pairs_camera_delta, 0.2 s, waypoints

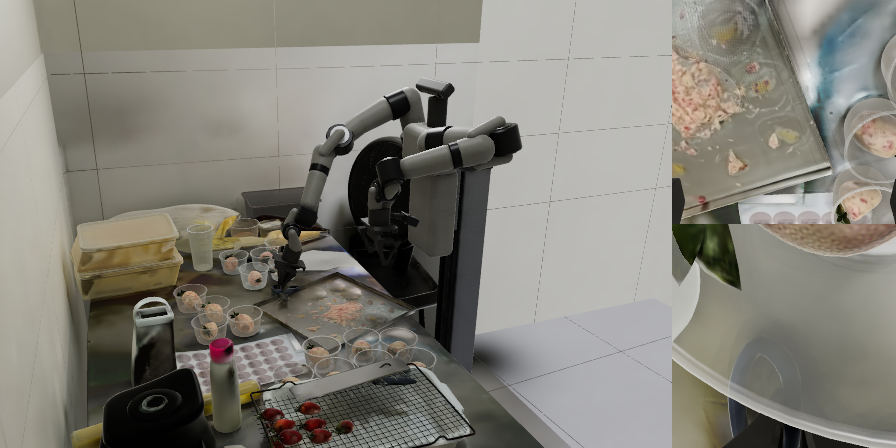R -176 197 1909, -33 92 22, 92 25 31, 7. L 112 82 1596, -1 94 34, 35 32 -88, 89. Camera 858, 0 -94 -34

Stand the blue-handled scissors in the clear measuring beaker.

R: position x=+1 y=-15 z=-6 rotation rx=+0.0 ry=-0.1 rz=+0.0 grip=-7 | L: position x=+0 y=+0 z=+0 rotation rx=+0.0 ry=+0.0 rz=+0.0
